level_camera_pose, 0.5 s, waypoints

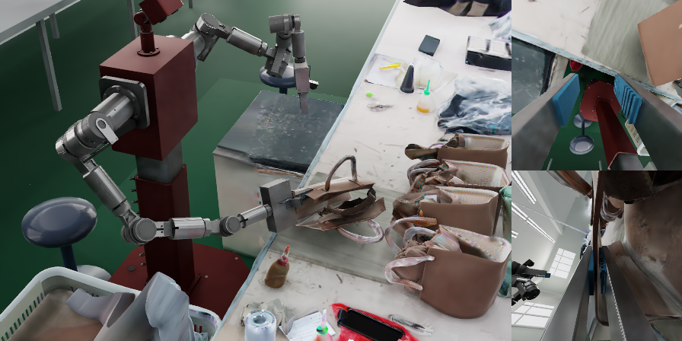R 166 1131 1532, 78 7 62, 20 91 -35, 5. L 167 1002 1852, 12 98 -13, 0 -13 -99, 41. Camera 1295, 0 56 83, 100 0 0
R541783633578507562520591465005 L542750713512598487500487401041

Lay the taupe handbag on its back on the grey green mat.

R543788631580507560502599487000
